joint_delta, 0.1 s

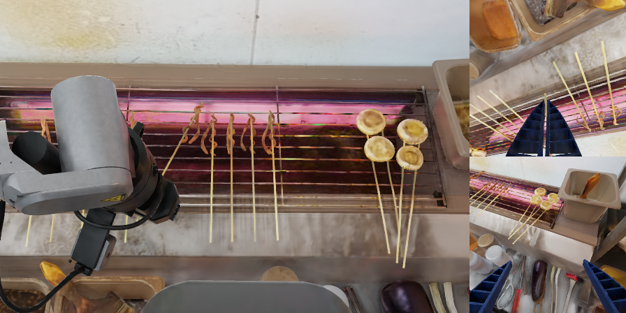R joints 62 -49 -69 -129 56 -57 43, 243 -411 290, 74 33 -59, 40 -92 -1, 102. L joints -108 64 -87 -115 -84 -69 38, 372 90 223, 19 -9 -98, 41 91 0, 3. Camera 16 -4 1043, 47 -4 -88, -1 -100 4

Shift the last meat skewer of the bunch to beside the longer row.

L484475489488483488349497
